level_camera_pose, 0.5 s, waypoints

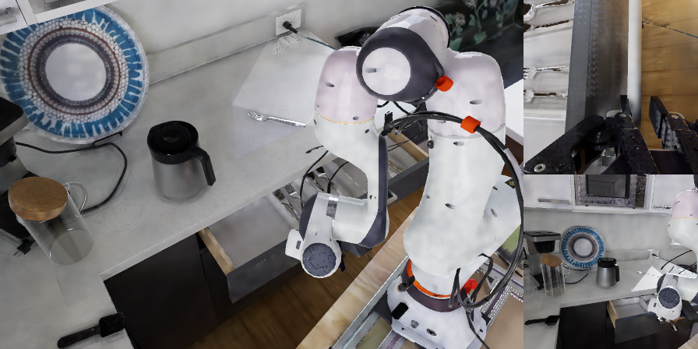R 180 1016 621, 19 78 59, 50 44 -74, 25. Camera 936, 0 76 65, 100 0 0
R545754405519578559550544426025

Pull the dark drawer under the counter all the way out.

R552754396523580555551539423024
